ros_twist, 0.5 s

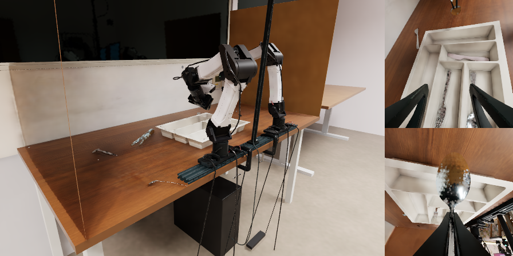R 298 -180 143, -8 41 -91, -97 -25 -2, 6. L 252 82 173, 34 -69 -64, -94 -21 -27, 61. Camera -530 913 428, 69 -66 -31, -69 -72 0

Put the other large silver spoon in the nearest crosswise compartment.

right_twist: {linear: {x: -0.036, y: 0.121, z: 0.033}, angular: {x: 0.44, y: 0.03, z: 0.18}}
right_gripper: {position: 0.000}
left_twist: {linear: {x: -0.028, y: 0.003, z: 0.028}, angular: {x: -0.44, y: -0.13, z: 0.00}}
left_gripper: {position: 0.062}
